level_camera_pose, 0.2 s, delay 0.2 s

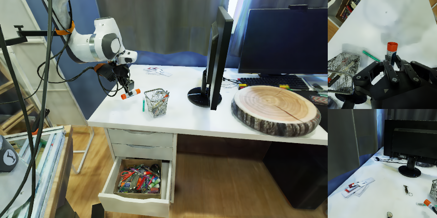R -181 421 744, 13 98 11, -67 1 74, 25. Camera 500, 0 58 82, 100 0 0
R455605436513598511433501574025

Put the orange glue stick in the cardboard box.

R450600426512599512429500571000
